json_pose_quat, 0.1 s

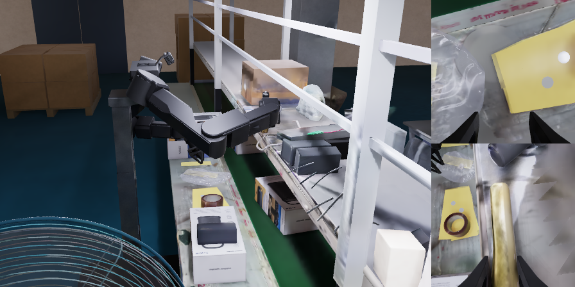R 477 -184 475, 9 70 -71, 99 -13 -1, 25. L 257 231 165, 39 -11 -92, -25 -97 1, 44. Camera 50 -1820 1011, 13 93 -34, 99 -14 0
{"right": {"position": [0.477, -0.184, 0.475], "rotation": [0.255, -0.695, -0.609, -0.286], "gripper": 0.025}, "left": {"position": [0.257, 0.231, 0.165], "rotation": [0.029, 0.971, -0.123, 0.203], "gripper": 0.044}}

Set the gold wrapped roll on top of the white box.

{"right": {"position": [0.477, -0.183, 0.478], "rotation": [0.254, -0.694, -0.609, -0.288], "gripper": 0.000}, "left": {"gripper": 0.045}}
